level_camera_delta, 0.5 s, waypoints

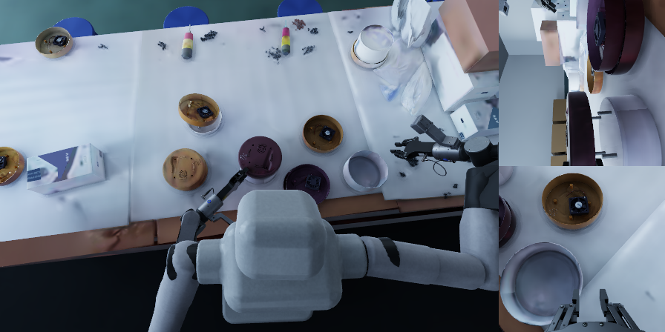R 514 962 395, -47 80 37, 62 1 78, 25. L -34 1026 323, 68 8 73, -6 100 -6, 34. Camera 1136, -2 95 32, 100 2 0

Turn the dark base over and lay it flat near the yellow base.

R390482572513512521501 L530421559454499453466
